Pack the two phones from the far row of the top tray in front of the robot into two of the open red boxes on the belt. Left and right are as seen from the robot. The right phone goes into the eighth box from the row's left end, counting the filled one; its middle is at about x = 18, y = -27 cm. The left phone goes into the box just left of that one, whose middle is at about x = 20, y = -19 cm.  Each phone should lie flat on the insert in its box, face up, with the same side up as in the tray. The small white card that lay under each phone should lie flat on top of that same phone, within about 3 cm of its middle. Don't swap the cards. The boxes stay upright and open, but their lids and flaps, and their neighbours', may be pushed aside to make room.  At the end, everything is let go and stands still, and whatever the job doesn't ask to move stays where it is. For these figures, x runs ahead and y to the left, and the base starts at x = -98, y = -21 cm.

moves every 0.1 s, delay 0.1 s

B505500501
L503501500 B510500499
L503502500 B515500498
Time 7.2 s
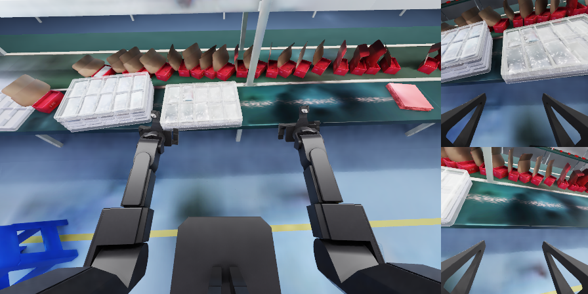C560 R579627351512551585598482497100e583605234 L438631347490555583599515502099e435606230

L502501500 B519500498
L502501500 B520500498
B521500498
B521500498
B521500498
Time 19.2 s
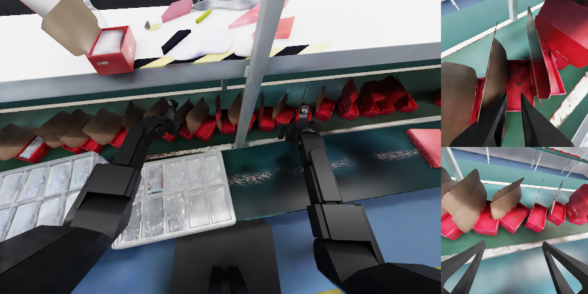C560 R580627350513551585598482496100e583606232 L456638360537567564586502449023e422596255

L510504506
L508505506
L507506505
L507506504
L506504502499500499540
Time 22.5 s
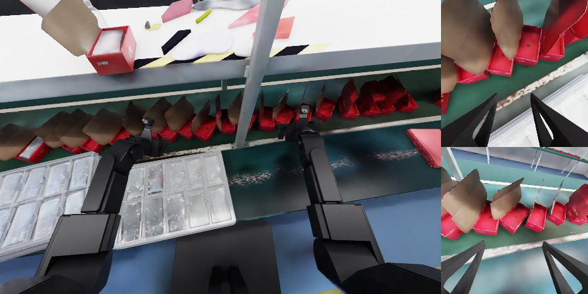C560 R580627350513551585598482496100e583606232 L437636330521576561595498470057e417600224

L479492472496489500500
L483493475497491500500
L484494473496490501500
L481492472496488501500
L484492474497491501500
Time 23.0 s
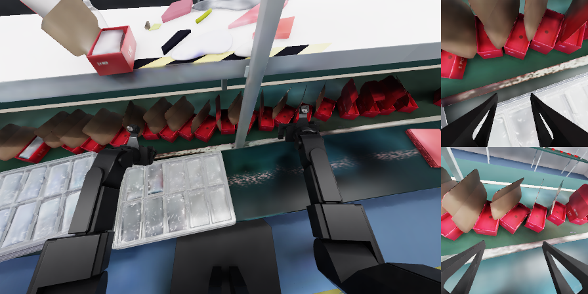C560 R580627350513551585598482496100e583606232 L427635318509582556599497490057e418600213

L482494473496490501500
L479493472495488501500
L482494474496490501500
L482494474496490502500
L481494473496489502500
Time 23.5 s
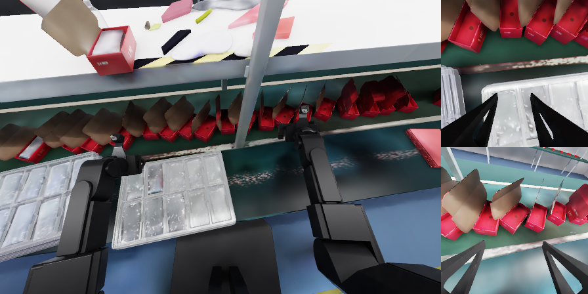C560 R580627350513551585598482496100e583606232 L418634306497588548600498509057e421600204

L483493475497491501500
L490495484498495501500
L495499488499496501500
L497502487499496501500
L497505484499496500500e499495486
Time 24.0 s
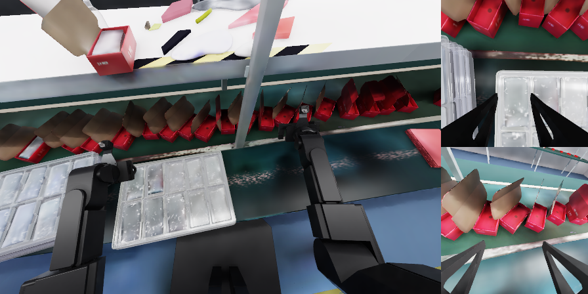C560 R580627350513551585598482496100e583606232 L413634298491590543598500522057e423599199

L497502487e496495488
L500501491
L502501496
L503502496
L503504494
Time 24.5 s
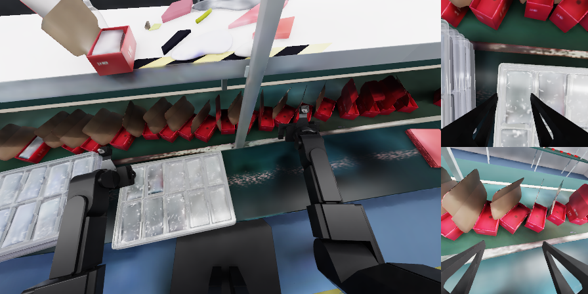C560 R580627350513551585598482496100e583606232 L412637294489590542597500526057e424599196

L504506493
L504507492
L503505493
L501503494
L500502495
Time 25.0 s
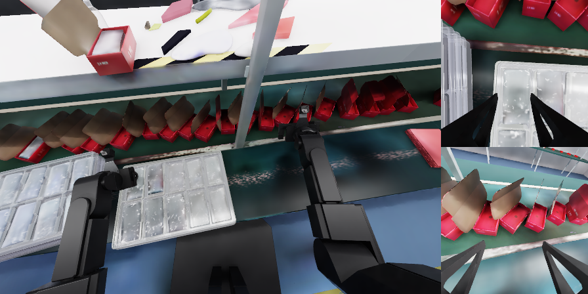C560 R580627350513551585598482496100e583606232 L413638293489590543597500525057e424599194

L500502495
L500502495
L500502495
L500501497
hold
hold
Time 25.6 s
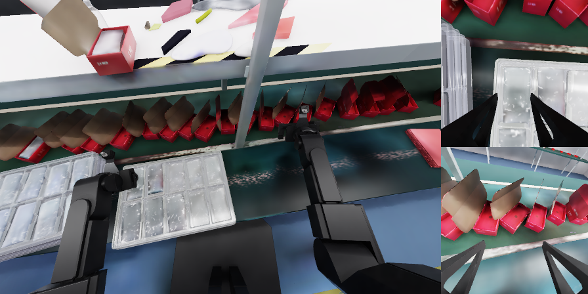C560 R580627350513551585598482496100e583606232 L413639292489590542597500525057e424598194

hold
L498502496499500501500
L498504494
L497505493500501500500
L498503496
L499503498
L502504501
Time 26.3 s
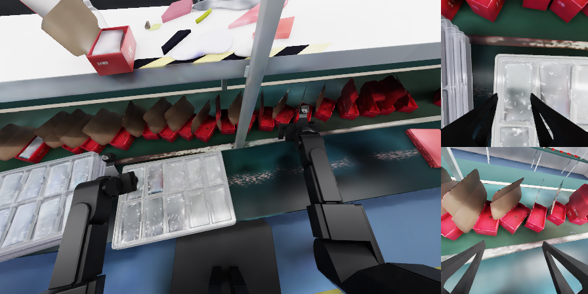C560 R580627350513551585598482496100e583606232 L413640290488590542597502524057e424598192

L503506501
L504506501
L502504501
L499502501
L499502501
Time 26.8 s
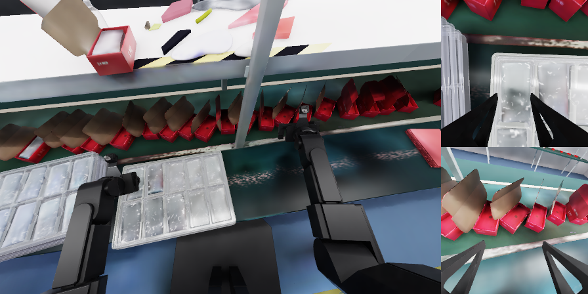C560 R580627350513551585598482496100e583606232 L415641290489590542597501523057e425598192

L500502502
L500502501
hold
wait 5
L502502502
L504503504
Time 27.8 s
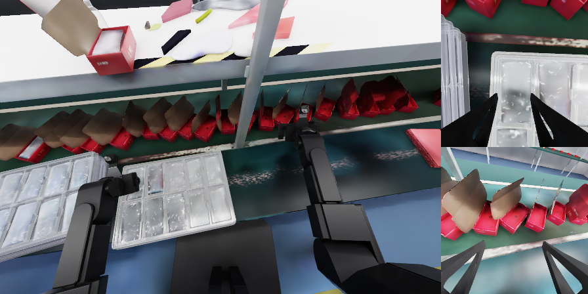C560 R580627350513551585598482496100e583606232 L415642290489591541597501524057e425598192

L504502505
L502502505
L499504504
L500504502
L500505502
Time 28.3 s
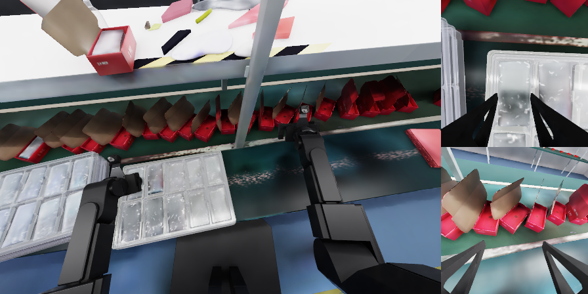C560 R580627350513551585598482496100e583606232 L416644290489591541597501524057e426599192

L500505504
L500504503
L500504503
L501505504
L501505503
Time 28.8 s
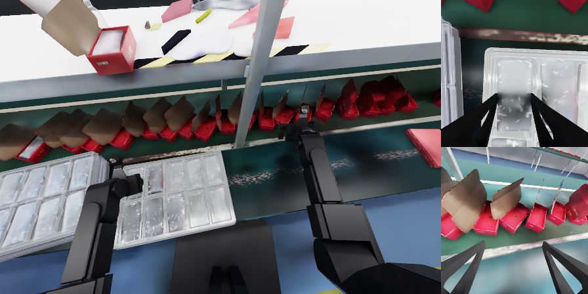C560 R580627350513551585598482496100e583606232 L415647290489591541597501524057e426599192

L502505502500501499495
L502506502500501499495
L500500500
L500500500
hold
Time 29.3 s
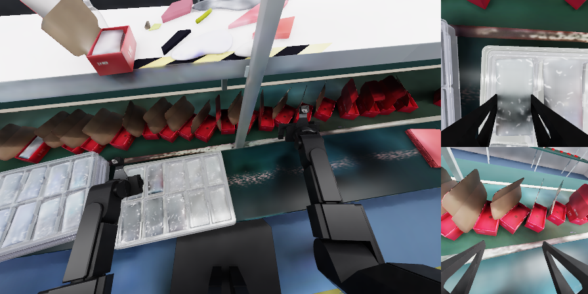C560 R580627350513551585598482496100e583606232 L415648290489591541597501524053e426599193

hold
L500500500500500500485
L500500500500500500485
L499500500500500500489
L499500500500500500489
L499500500500500500489
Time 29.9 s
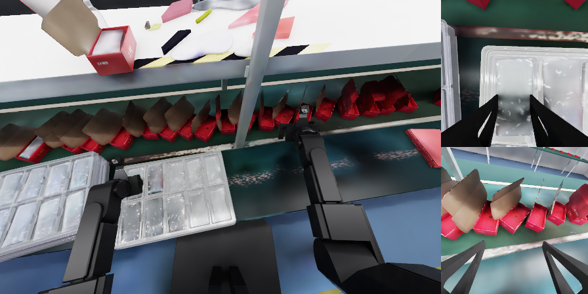C560 R580627350513551585598482496100e583606232 L415649290489591541597501523049e426599193

L499489500
L499478500
L501467504501502501490
L501458511504503502490
L506466523505509502490
L511476533505515502490
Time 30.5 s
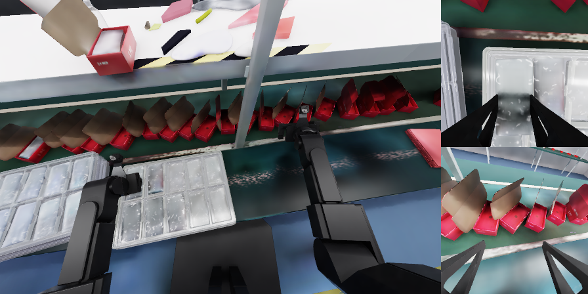C560 R580627350513551585598482496100e583606232 L418641290492592538598500521049e425599194

L515485540504518502490
L516491539502518501490
L507498522500511501490
L505499522500511502490
L512499527500515501490
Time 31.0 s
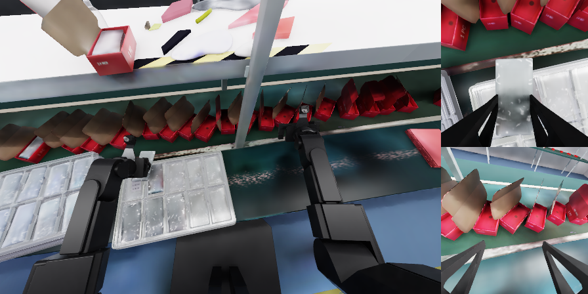C560 R580627350513551585598482496100e583606232 L426637305503591542600500495049e418599207

L507496525501510502490
L505494527502510502490e481493529
L511498527501515501490e479490533
L504500521500511503490
L505495527502510501490
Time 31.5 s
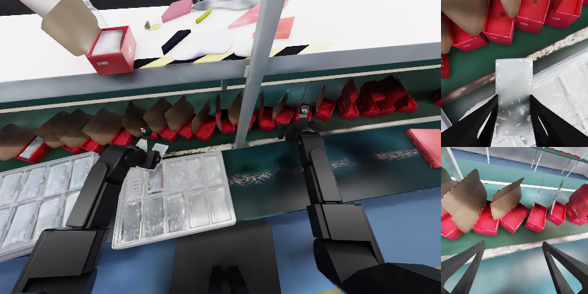C560 R580627350513551585598482496100e583606232 L434638316512591540596500472049e412597219

L511498528501515501490
L505498523500510502490
L504496526501506502490
L510500527500508501490
L513502531500509501490
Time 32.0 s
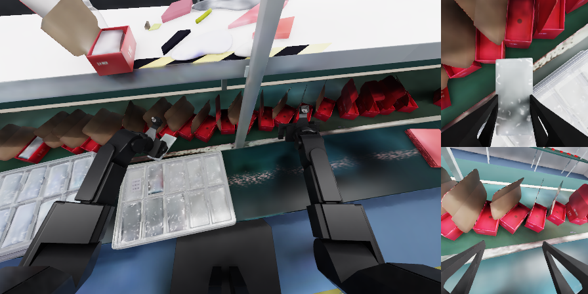C560 R579627350513551585598482496100e583606232 L440638327519591537589500454049e410595233

L512497534502504501490
L513501527
L516504520
L512503517500501500490
L507499517
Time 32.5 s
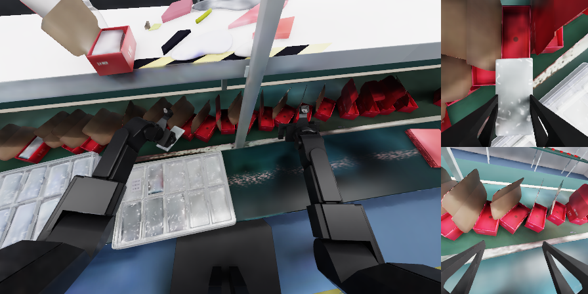C560 R580627350513551585598482496100e583606232 L446639339521591536586500450049e413594246

L504497512
L505498510
L506499509
L506498510
L506496511
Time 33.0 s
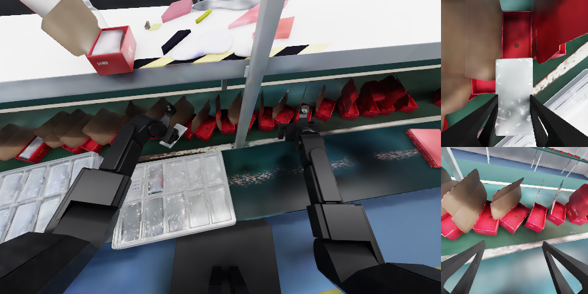C560 R580627350513551585598482496100e583606232 L448640343521591536586500450049e416594251

L505497511
L505497510
L504496508
L503496506
L502496505
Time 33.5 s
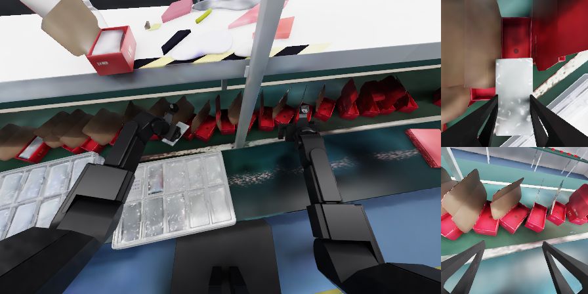C560 R580627350513551585598482496100e583606232 L450640346521591536586500449049e417594253

L502496505
L502496504
L501496505
L502496503
L501498502
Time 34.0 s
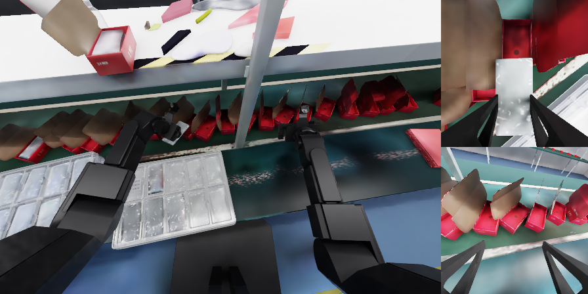C560 R580627350513551585598482496100e583606232 L450640347521591537586501449049e417594254

hold
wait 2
L506501509
L512502518500501500490
L519504526
L519507527
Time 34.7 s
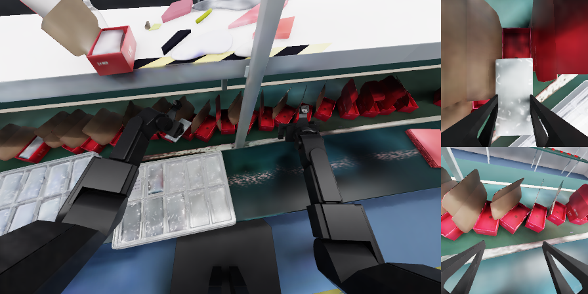C560 R580627350513551585598482496100e583606232 L453639352521590538586502449049e420593259

L512509517
L509512512
L506514511498500500490
L508512512
L507509510
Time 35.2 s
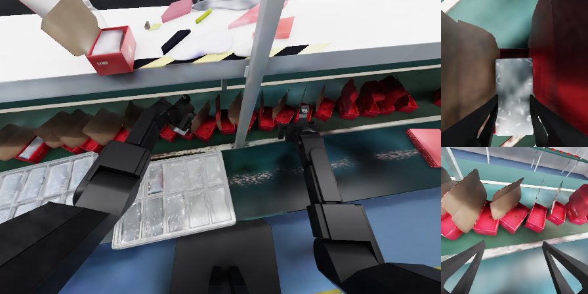C560 R580627350513551585598482496100e583606232 L460642362522590538585501448049e426590269

L504507506
L502509503
L501509503
L502508504
L503507504
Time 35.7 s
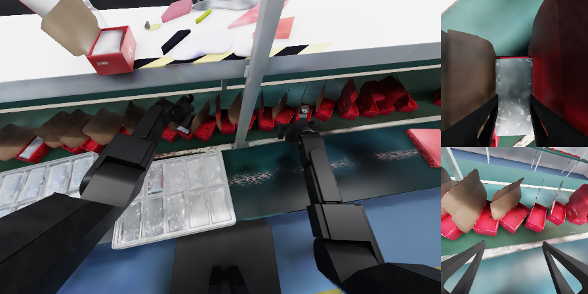C560 R580627350513551585598482496100e583606232 L463645365522590537585501448049e429587274

L503507504
L502507502
L501505500
L499504499
L499503499
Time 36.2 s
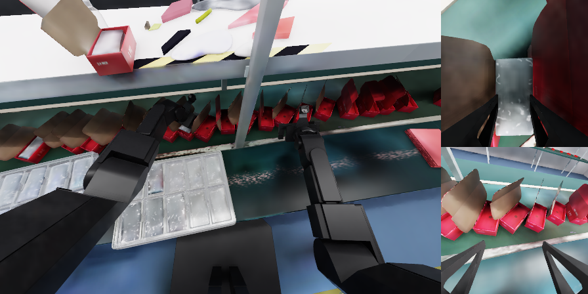C560 R580627350513551585598482496100e583606232 L464646367522590537585500448049e431586277

L499502499
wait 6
L500504500
L500506500
L500507500
L500507500
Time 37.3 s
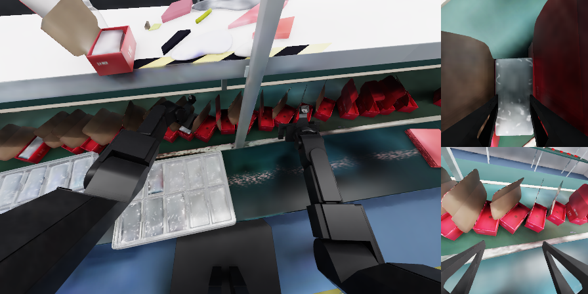C560 R580627350513551585598482496100e583606232 L464648367522591536585500448049e431586277

L499507500
L499506500
L500503499500500500514
hold
hold
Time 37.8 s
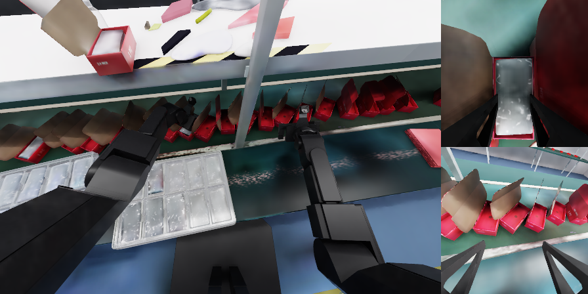C560 R580627350513551585598482496100e583606232 L464651367522591536586500448052e431586278

L501500500500501500496
hold
hold
hold
hold
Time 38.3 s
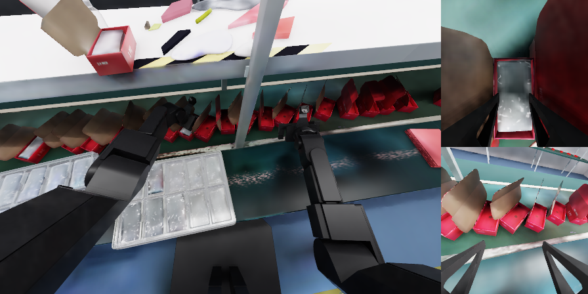C560 R580627350513551585598482496100e583606232 L464650367522591536585500448051e431586278

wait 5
L499496500
L499491500
L499479499
L498469499
L491472489503499498500
L477486474
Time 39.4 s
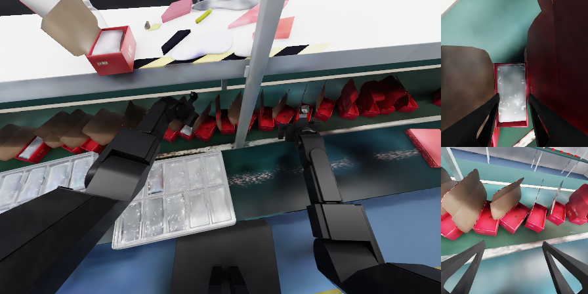C560 R580627350513551585598482496100e583606232 L466642367522591535584500446051e431587276

L471496469
L473495470
L476489472
L474488471503499500500
L480494479
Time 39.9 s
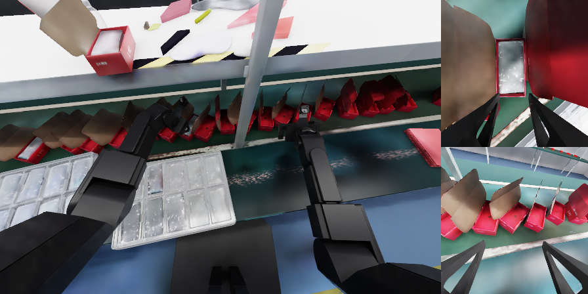C560 R580627350513551585598482496100e583606232 L457640353522591535585499447051e423593261

L480495479502497501500
L479493475502495500500
L472492468501494500500
L479498476500496501500
L481495479502494501495
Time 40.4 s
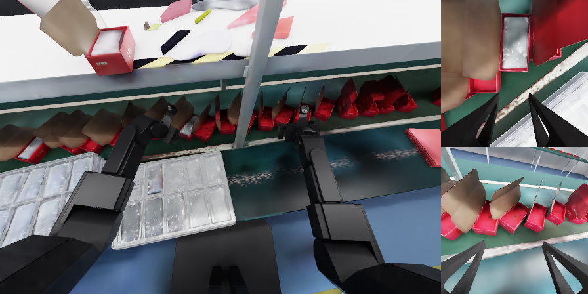C560 R579627350513551585598482496100e583606232 L449640340520591536588500453051e417596247

L478492476502490500495
L473492469501489500500
L471498464500488501500
L472494468501487501500
L474491470501488501500
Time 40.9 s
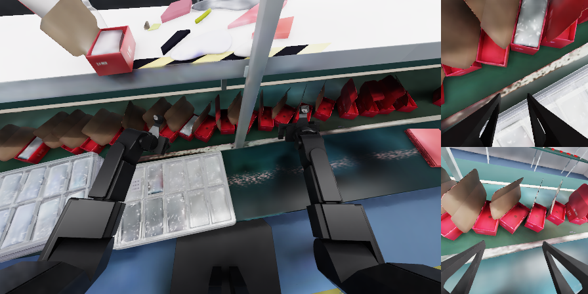C560 R580627350513551585598482496100e583606232 L440639328514591540596498471046e415598232

L474492470502489502500
L474493469502488502500
L475494468501488501500
L476493469501489501500e495495466
L476492470501488501500e496494467
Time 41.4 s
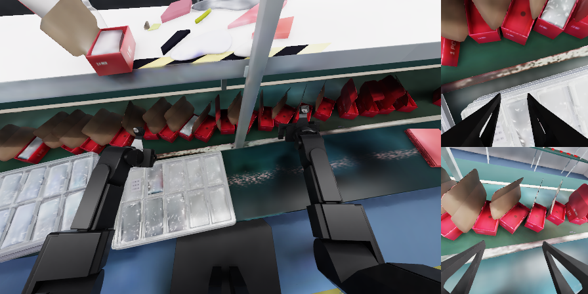C560 R580627350513551585598482496100e583606232 L427638312502591542600499496046e415599214

L477493469501489501500
L475492470501489501500
L477493470501489501500
L480493473501489501500
L489495481501493500500
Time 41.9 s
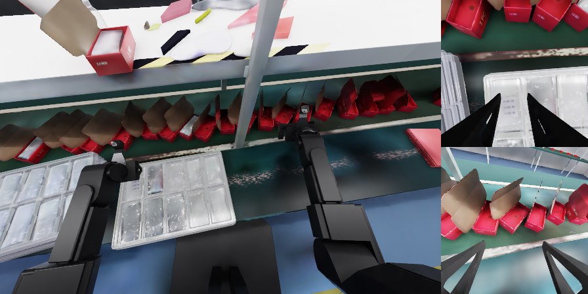C560 R580627350513551585598482496100e583606232 L415637298493591541599501516046e416597200

L495498485501496500500
L495501485501495500500
L496503483501495500500
L498502486500497500500
L500501491
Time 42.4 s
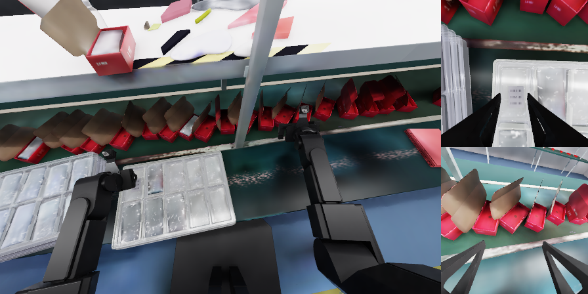C560 R580627350513551585598482496100e583606232 L414639292490591541597500523046e419596194

L501501495
L503503494
L504505492
L503506492
L503506493
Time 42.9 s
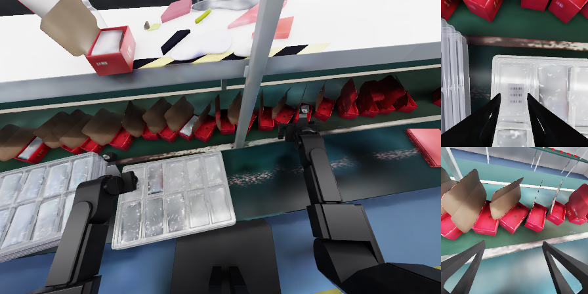C560 R580627350513551585598482496100e583606232 L414641291489590542597500524046e420596192

L502504494
L501503494
L500503494
L500502494
L500502494
L500503494
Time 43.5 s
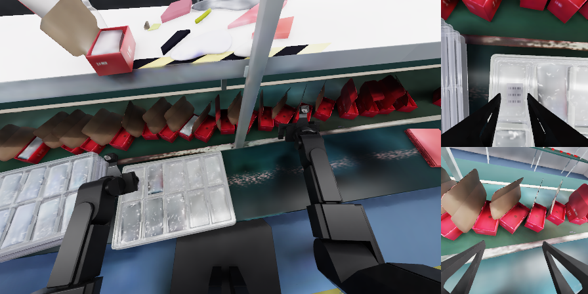C560 R580627350513551585598482496100e583606232 L415641291489590542597500524046e421596192

L500501496
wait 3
L501502499
L502506499
L503508499501501500500
L503511498
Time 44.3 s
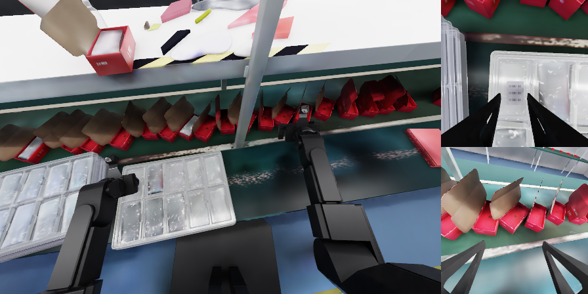C560 R580627350513551585598482496100e583606232 L415642290489590543597501524046e422596191

L501514496
L501515498
L501513498
L501513499
L500513500
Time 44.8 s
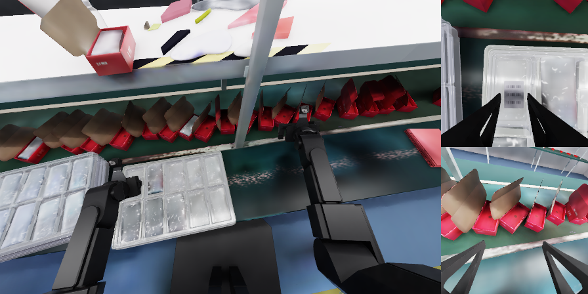C560 R580627350513551585598482496100e583606232 L416647289489590543597501523046e422596190

L500513500
L500509501
L500509499
L500508498
L500507498
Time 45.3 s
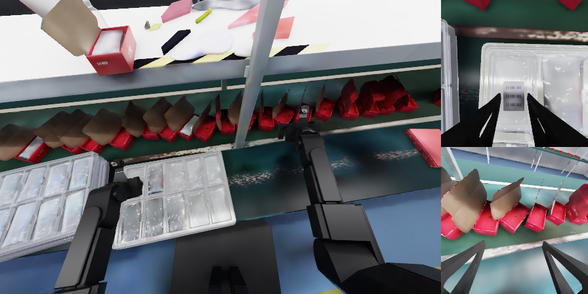C560 R580627350513551585598482496100e583606232 L416649289489589544597500523046e423597190

L500506499
L500506499
L500505499499499499495
L500505499499499499495
L499505500499499500495
L498505500498500500495
L498505500498500500495
L498505499498499500495
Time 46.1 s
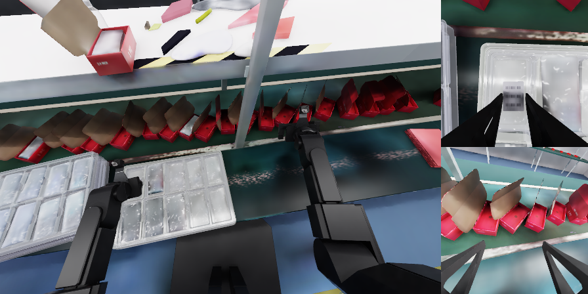C560 R580627350513551585598482496100e583606232 L416649289490589544597500523039e423597190

L498505499498499500495
L498505499499500500495
L498505499499500500495
L498505499499499500495
L498505499498499500495
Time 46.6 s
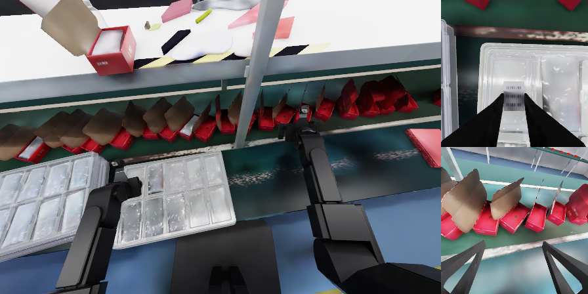C560 R580627350513551585598482496100e583606232 L416649289490589544597500523035e423597191

L498505499498500500508
L498505499
L498505498
L498505498
L500500500500500500500
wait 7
L500489500
L500477500
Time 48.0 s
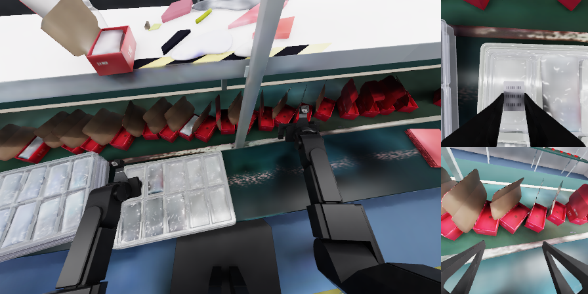C560 R580627350513551585598482496100e583606232 L416649289490590543597500523035e423597191

L504467510502504500500
L507462519503507501500
L511473530504511502500
L515481541505515501500
L517490538503514500500
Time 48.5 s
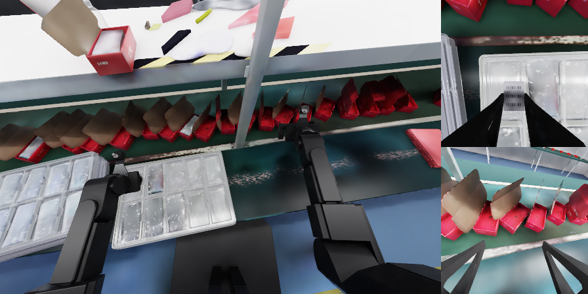C560 R580627350513551585598482496100e583606232 L421640294495591542599500513035e420597195

L512496533501512501500
L514500531500513501500
L513499532500513501500
L512498533500513501500
L513499533500513501500
